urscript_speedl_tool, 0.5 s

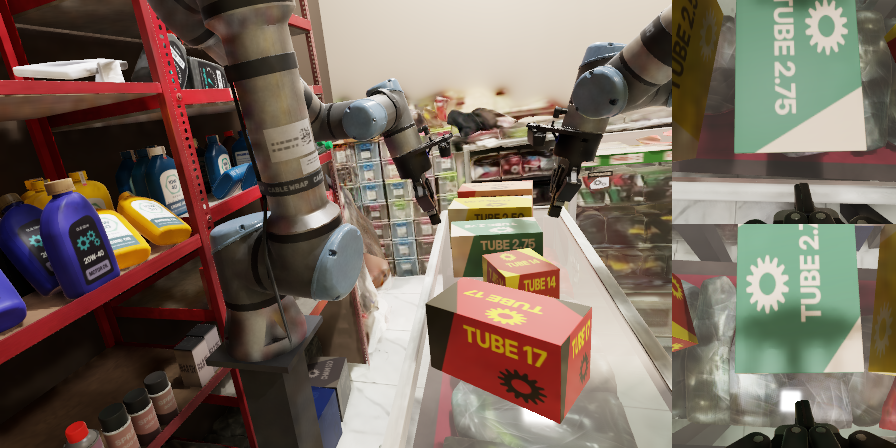R 424 280 822, -27 96 8, 28 0 96, 0. L 189 282 890, 27 96 -7, -27 0 -96, 0. Camera 405, -4 28 96, 99 15 0

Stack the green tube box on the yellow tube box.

speedl(in_tool([0.013, 0.000, 0.062, 0.00, 0.00, 0.00]), a=5) # right
rq_move(255) # right
speedl(in_tool([0.013, 0.001, 0.062, 0.00, 0.00, 0.00]), a=5) # left
rq_move(254) # left
